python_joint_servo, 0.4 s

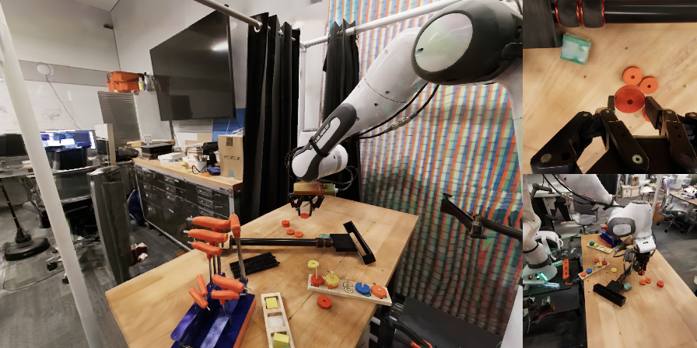R joints -9 14 -11 -123 -5 149 33, 575 -225 111, 13 -15 -98, 76 65 1, 35. Camera 140 457 474, 68 -69 -24, -71 -70 -2
arm.servo_j([-0.160, 0.253, -0.196, -2.142, -0.087, 2.594, 0.582])
arm.gripper.move(0.035)

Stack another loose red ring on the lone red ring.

arm.servo_j([-0.171, 0.433, -0.185, -1.889, -0.049, 2.522, 0.557])
arm.gripper.move(0.000)
